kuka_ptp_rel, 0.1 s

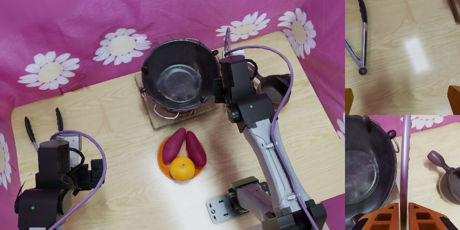R joints -1 63 64 -51 12 11, 293 -274 231, 62 -23 -75, -30 -95 4, 5. L joints -18 53 64 -72 -1 -3, 198 171 222, 48 -13 -87, -26 -97 0, 91. Camera -60 5 1078, 34 -11 -93, -32 -95 0

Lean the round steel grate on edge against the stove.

R: PTP_REL {A1 -0.07, A2 -0.04, A3 0.07, A4 -0.04, A5 -0.09, A6 -0.09}
R: GRIP(0.0)
L: GRIP(91.5)
